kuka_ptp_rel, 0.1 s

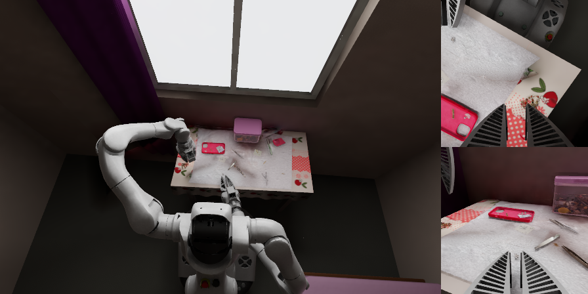R joints -95 -30 -29 -132 7 -10 -23, 363 -34 30, 88 28 -38, 30 -95 -1, 15. L joints -77 38 147 -111 -14 -9 -52, 445 174 115, 0 0 -100, -47 88 0, 29. Camera -126 -44 1389, 46 3 -89, 4 -100 -1

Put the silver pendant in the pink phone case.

R: PTP_REL {A1 1.13, A2 0.31, A3 -0.07, A4 0.62, A5 0.22, A6 -0.51, A7 0.38}
R: GRIP(15.5)
L: GRIP(30.5)
